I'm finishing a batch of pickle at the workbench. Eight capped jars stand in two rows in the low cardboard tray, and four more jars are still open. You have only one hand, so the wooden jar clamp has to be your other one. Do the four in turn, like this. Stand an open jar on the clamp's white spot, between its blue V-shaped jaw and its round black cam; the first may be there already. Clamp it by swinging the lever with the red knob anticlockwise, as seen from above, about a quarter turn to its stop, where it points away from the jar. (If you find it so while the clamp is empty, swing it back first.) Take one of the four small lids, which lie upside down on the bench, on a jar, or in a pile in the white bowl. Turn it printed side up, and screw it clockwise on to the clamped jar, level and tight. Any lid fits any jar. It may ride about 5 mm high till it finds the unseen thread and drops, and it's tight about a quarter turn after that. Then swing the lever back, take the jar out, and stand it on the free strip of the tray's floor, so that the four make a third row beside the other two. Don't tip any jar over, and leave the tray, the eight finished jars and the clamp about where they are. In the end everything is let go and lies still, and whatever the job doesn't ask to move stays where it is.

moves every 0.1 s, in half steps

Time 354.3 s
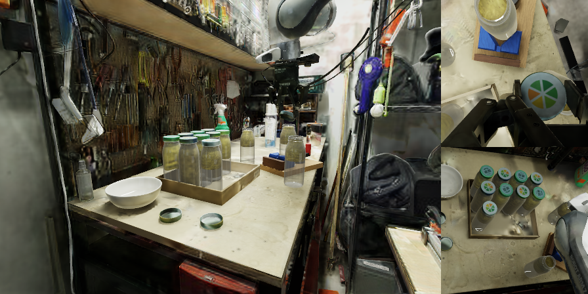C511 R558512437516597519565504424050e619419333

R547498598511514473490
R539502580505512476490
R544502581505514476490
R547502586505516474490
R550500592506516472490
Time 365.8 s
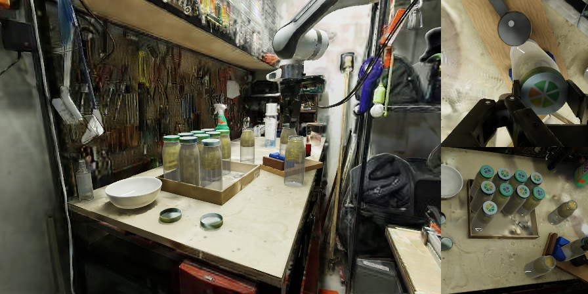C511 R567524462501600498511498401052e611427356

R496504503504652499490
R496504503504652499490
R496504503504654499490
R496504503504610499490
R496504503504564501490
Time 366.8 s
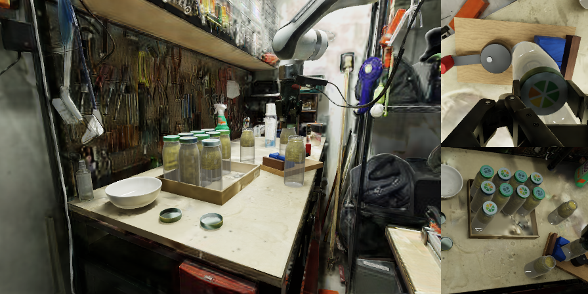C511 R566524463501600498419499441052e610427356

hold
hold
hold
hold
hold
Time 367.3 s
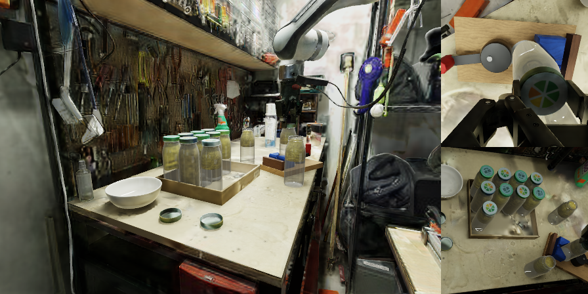C511 R566524463500600499419500442052e611426355

hold
hold
hold
hold
R500502500500516498490
R500500500500532498490
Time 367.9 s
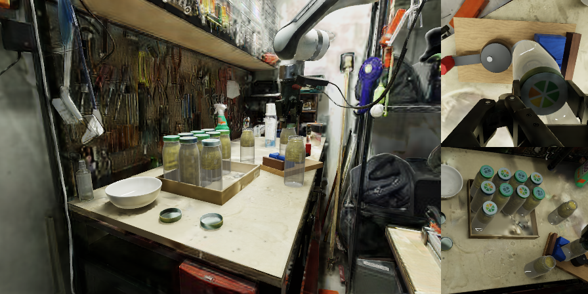C511 R566524463500600500416500445052e611426355

R500500500500552498490
R500500500500566500490
R500500500500574500490
R500500500500578500490
R500500500500582500490
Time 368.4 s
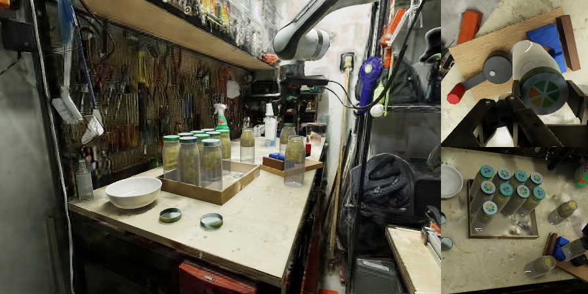C511 R566524463500600500401500484052e610426355

R502500500498584498490
R502502500498584498490
R502502498498584498490
R502502498498584498490
R502500498498584498490
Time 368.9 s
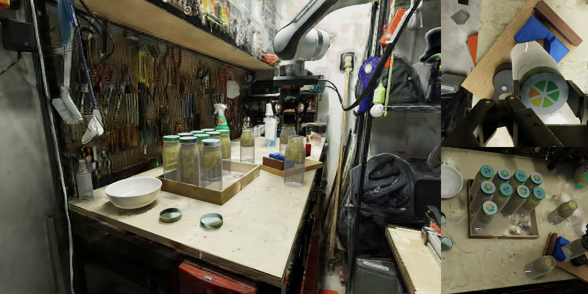C511 R566524463500600501407499536052e610426354

R502500498498584500490
R502500498498586500490
R502500500498586500490
R502500498496586501490
R502500498496586501490
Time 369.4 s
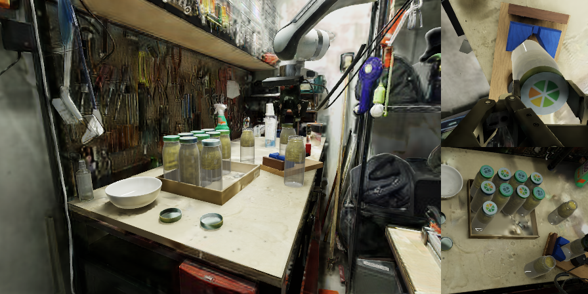C511 R566524463500600501438499578052e610426354

R502500500496586501490
R500500498496584501490
R500500498496586499490
R500500500496562499490
R500500498496536499490
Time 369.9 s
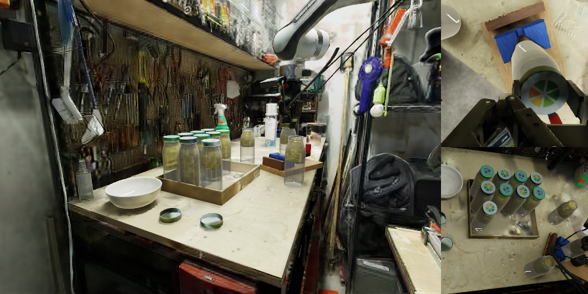C511 R566524463500600502480498598052e609426353

R500500500496518499490
R500500500496510499490
R500500500496508499490
R500500500496506499490
R500500500496504499490
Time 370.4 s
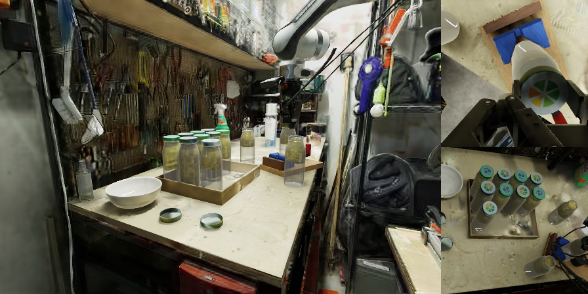C511 R566524463500600502485498599052e609426354

hold
hold
R500500500496502499514
R500498500496502499512
R500498500498500498512
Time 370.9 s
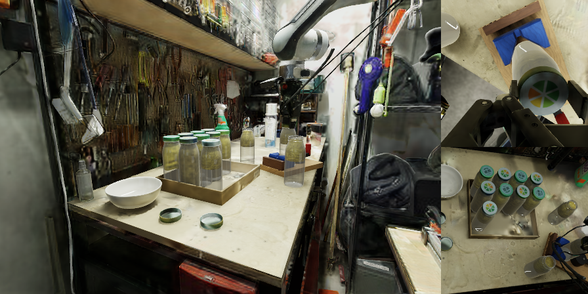C511 R566524463500600500487499599060e609426354

R502496498498498498507
R504456499500486500500
R508416500500476500500
R518414506500462500500
R531426510500452500500
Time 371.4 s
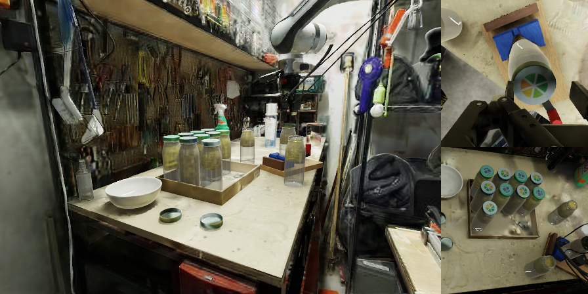C511 R566517465500600500479500598064e609427355

R542460516500444500500
R551490520500440500500
R554514523500438500500
R552528526500438500500
R549536531500438502500
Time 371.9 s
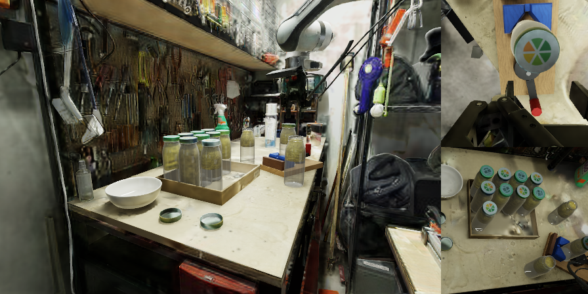C511 R575517469501600498449502586064e610427357

R546538535502438502500
R546538542505438503500
R544538542505438503500
R544536544505438503500
R544536544505438503500
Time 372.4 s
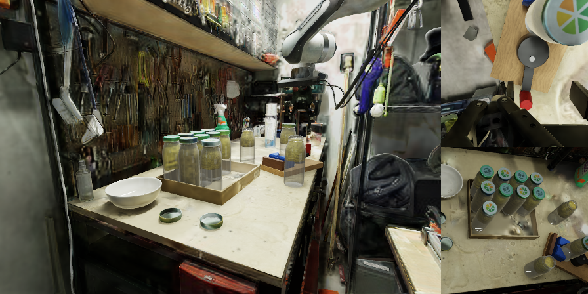C511 R583525474501600497423503563064e609430362

R544536544505438503500
R542536544505438503500
R542538544507438503490
R540542545507438505490
R537550541505440505492
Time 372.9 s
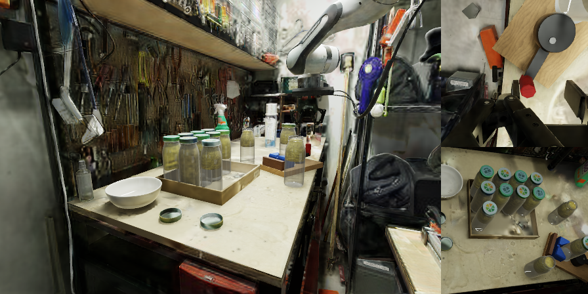C511 R592534480501600497406502534053e609434368

R533554538505444503500
R525546532505454503500
R514542526507466503500
R504534520507474503500
R499528515507480503500
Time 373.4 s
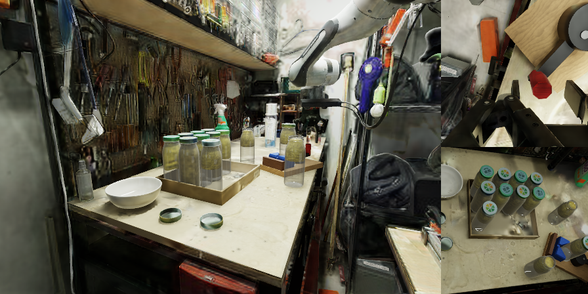C511 R596544484502600497401502515053e609438373

R498522511505482505500
R498518509505484505500
R502514508507486505500
R502512510507488503500
R502512508507488503500
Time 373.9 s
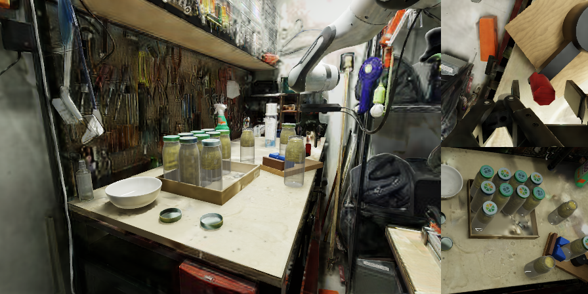C511 R596548485502600497401502511053e608439375

R501514506507486503500
R501508504507488503500
R501502504505488505500
R500498502505490505500
R500494502505490505500
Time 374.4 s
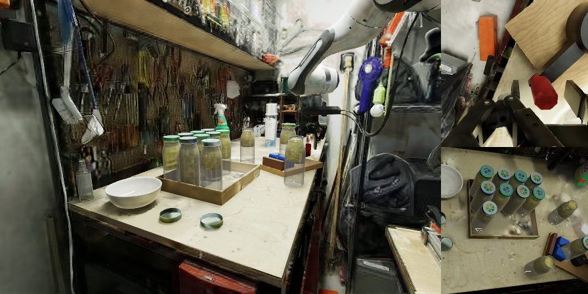C511 R596551485501600497400502509053e608440376

R500494502507490503500
R500494502507490503500
R502494500505492503500
R503494493
R504494491
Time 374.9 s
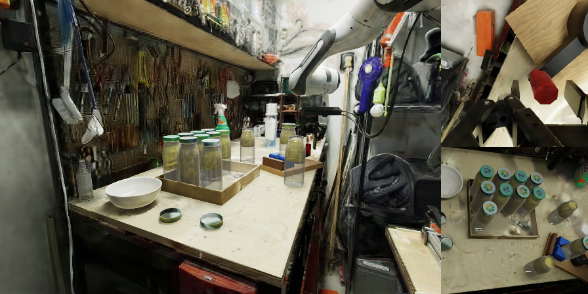C511 R596551487500600499400500505053e609440376

R502492489
R500492490
R501494494
hold
hold
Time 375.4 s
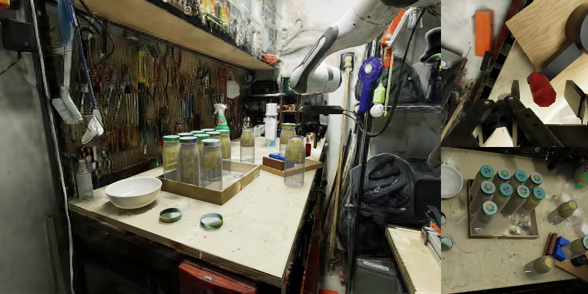C511 R596549485499600500400499505053e610438375

R502504502
R503504504
R503502504
R501502504
R501502504
R501504504500500498460
R501504504500502498460
R501506504500502498460
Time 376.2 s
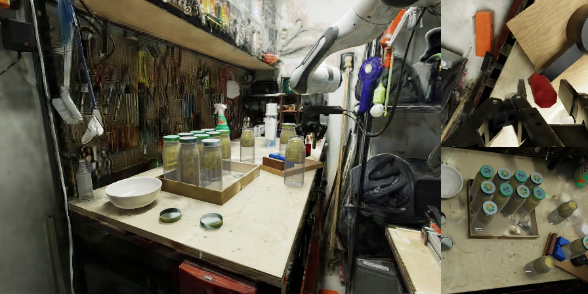C511 R596550485499600499400499505037e610438374

R501506504500502498460
R504506499500510498467
R507506494500518498477
R511506492500528498476
R514508487500534498476
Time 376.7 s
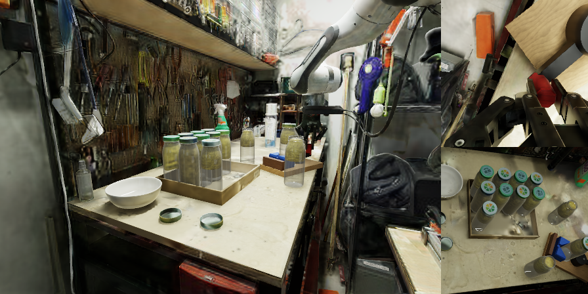C511 R596550484500600499400500510023e610438374

R516508480500544498490
R519508474502554498490
R520508469502560500490
R519508465502562500490
R517508464502562500490
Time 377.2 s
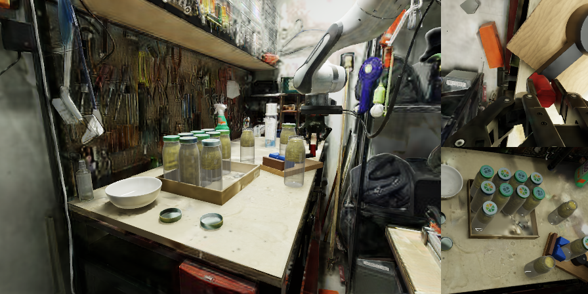C511 R599549480500600499406500535023e610436371

R515508462502564500490
R512508461502564500490
R510508459500564500490
R506508460500564500490
R504508458500564500490
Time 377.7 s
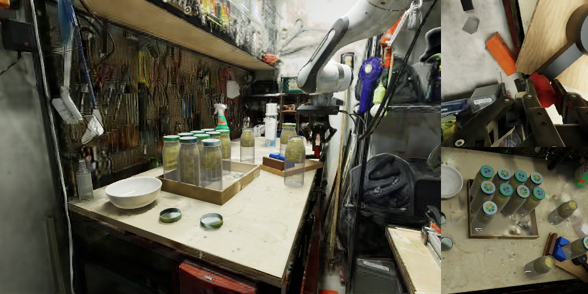C511 R601549473500600499426501568023e610432365

R500508459502564500490
R498508460502564500490
R494508460502564500490
R492506461500562500490
R488506462500562500490
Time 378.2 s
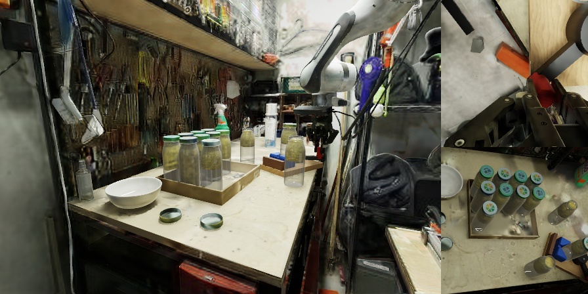C511 R600550466499600500455500589023e611429360

R486506464500562500490
R482506465500562498490
R480506465500562498490
R479506468502562498490
R477506468502562498490
